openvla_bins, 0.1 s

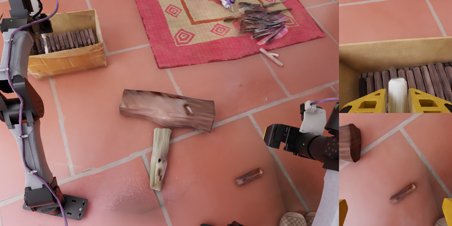R 332 71 615, 0 -5 100, 97 23 1, 93. L -505 -354 862, -25 -42 87, 97 -16 20, 17. Camera 865, 11 -44 -89

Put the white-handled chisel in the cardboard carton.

128 128 128 128 128 128 255 127 132 134 124 129 127 5
